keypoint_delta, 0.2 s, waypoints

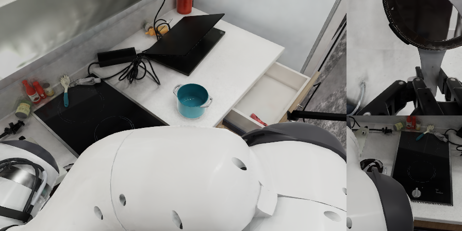R -329 653 185, -1 100 0, 78 1 -63, 24. Camera 767, 0 80 60, 100 0 0

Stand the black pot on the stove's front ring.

R496500502522501482485500512
